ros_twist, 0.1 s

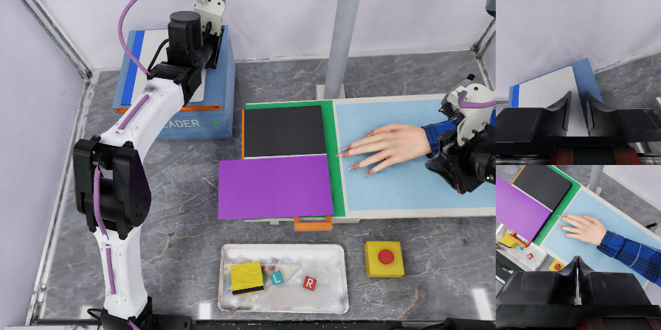R 285 -239 256, 61 47 -64, 62 -79 0, 0. L 632 202 179, 91 -7 -40, -19 -95 -26, 28. Camera -4 4 835, 43 11 -89, 6 -99 -10

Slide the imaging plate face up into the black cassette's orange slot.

right_twist: {linear: {x: 0.000, y: 0.000, z: 0.000}, angular: {x: 0.00, y: 0.00, z: 0.00}}
right_gripper: {position: 0.000}
left_twist: {linear: {x: -0.007, y: 0.056, z: -0.003}, angular: {x: 0.04, y: 0.00, z: 0.04}}
left_gripper: {position: 0.028}
